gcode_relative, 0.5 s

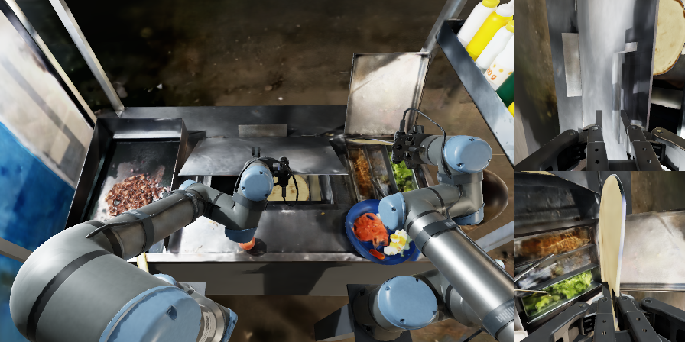R 437 -397 490, 67 -5 -74, 74 -6 67, 4. L 422 67 412, 69 4 -73, -73 0 -69, 20. Camera -114 38 1181, 55 3 -83, 2 -100 -2

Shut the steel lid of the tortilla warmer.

T1 G91 G1 X0.0 Y0.0 Z0.0 A0.0 B0.0 C0.0 S0.0
T2 G91 G1 X-15.7 Y-0.2 Z-25.9 A1.1 B-4.1 C0.8 S20.1
